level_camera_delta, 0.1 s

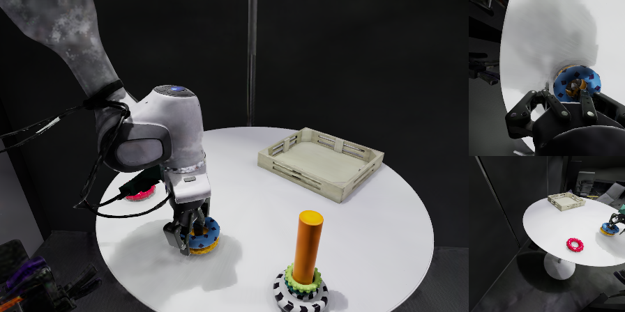R -96 496 503, 0 100 0, 44 0 90, 54. Camera 528, 0 48 87, 100 1 0

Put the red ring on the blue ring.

R496481499500500500499
